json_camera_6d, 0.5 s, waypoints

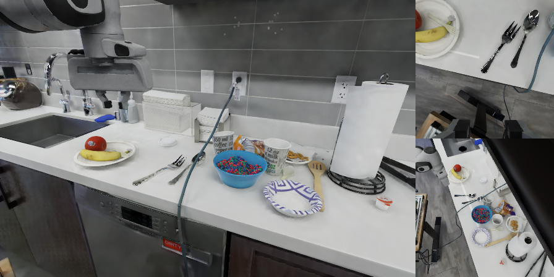R -234 -87 529, 0 92 40, 99 7 -15, 30. Camera 400, 1 -92 -38
{"arm": {"position": [-0.234, -0.087, 0.529], "rotation": [0.168, -0.393, 0.904, 0.986, 0.070, -0.153], "gripper": 0.030}}

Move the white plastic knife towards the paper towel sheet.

{"arm": {"position": [-0.321, -0.072, 0.724], "rotation": [-0.483, -0.350, 0.803, 0.875, -0.169, 0.453], "gripper": 0.030}}
